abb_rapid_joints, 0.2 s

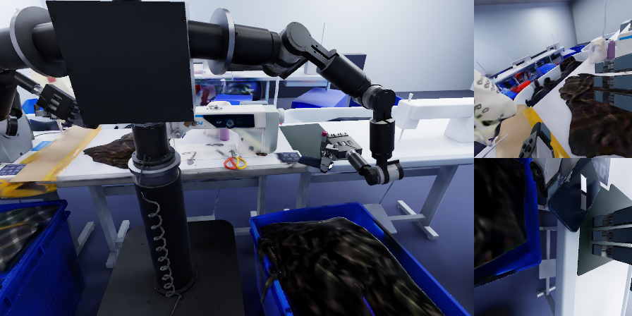R joints 50 -33 -139 -44 92 -95 7, 164 -715 6, 6 0 -100, -76 65 -4, 106, tips -112 -45 142, -153 -164 132, -128 -186 131, -101 -203 124. L joints -85 -44 -144 92 -99 -137 -28, 422 439 198, 93 -1 -36, 0 -100 3, 114, tips -112 41 144, -161 174 130, -135 196 130, -109 215 121. Camera -812 -185 621, 87 -10 -49, -11 -99 0
T_ROB_R: MoveAbsJ [49.7,-32.9,-138.9,-43.7,92.2,-94.9,7.2], vmax, fine, tool0;
T_ROB_R: g_MoveTo 105.8;
T_ROB_R: Set_thumb [-111.7,-45.1,142.3];
T_ROB_R: Set_index [-152.9,-163.8,131.8];
T_ROB_R: Set_middle [-128.1,-185.6,131.3];
T_ROB_R: Set_ring [-101.3,-203.5,124.3];
T_ROB_L: MoveAbsJ [-84.6,-43.6,-143.6,92.1,-99.4,-136.6,-28.3], vmax, fine, tool0;
T_ROB_L: g_MoveTo 114.0;
T_ROB_L: Set_thumb [-111.5,41.4,144.0];
T_ROB_L: Set_index [-160.7,174.0,129.7];
T_ROB_L: Set_middle [-135.5,196.1,129.6];
T_ROB_L: Set_ring [-109.1,215.4,121.5];

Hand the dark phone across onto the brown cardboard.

T_ROB_R: MoveAbsJ [50.2,-33.1,-139.2,-42.8,91.9,-94.6,7.8], vmax, fine, tool0;
T_ROB_R: g_MoveTo 105.1;
T_ROB_R: Set_thumb [-111.9,-45.1,142.3];
T_ROB_R: Set_index [-152.9,-163.7,131.8];
T_ROB_R: Set_middle [-128.8,-186.3,130.9];
T_ROB_R: Set_ring [-101.2,-203.3,124.3];
T_ROB_L: Set_thumb [-111.5,41.5,144.0];
T_ROB_L: Set_index [-160.4,173.7,129.9];
T_ROB_L: Set_middle [-135.3,196.0,129.7];
T_ROB_L: Set_ring [-108.7,214.9,121.7];
